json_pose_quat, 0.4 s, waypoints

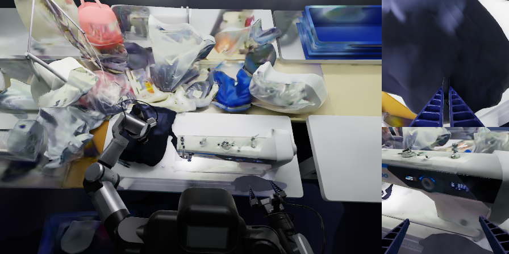R 240 -311 221, 92 27 -29, 28 -96 0, 103. L 499 324 145, 17 5 -98, -76 -64 -16, 10. Camera 61 6 1283, 41 3 -91, 3 -100 -2
{"right": {"position": [0.240, -0.311, 0.221], "rotation": [0.084, -0.795, -0.113, -0.591], "gripper": 0.103}, "left": {"position": [0.499, 0.324, 0.145], "rotation": [0.060, -0.902, 0.423, -0.064], "gripper": 0.010}}

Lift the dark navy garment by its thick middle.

{"left": {"position": [0.500, 0.320, 0.145], "rotation": [0.057, -0.901, 0.424, -0.065], "gripper": 0.000}}
